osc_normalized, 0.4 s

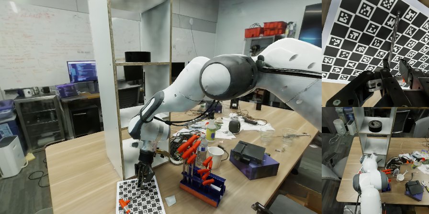R 619 167 60, -22 38 -90, -97 -11 19, 19. Camera 82 436 628, 78 -56 -29, -58 -81 0

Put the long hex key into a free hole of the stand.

[-0.001, -0.001, 0.002, 0.000, 0.000, 0.000, 0.53]
